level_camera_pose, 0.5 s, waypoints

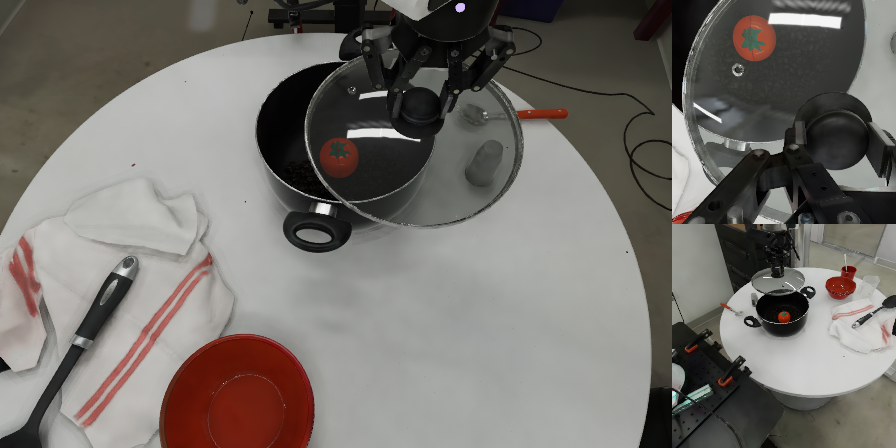R 87 346 320, -1 100 5, 100 1 -3, 46. Camera 560, 0 89 46, 100 0 0
R522587330499600505600501497046

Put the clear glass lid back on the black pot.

R503594347500600500600500500006
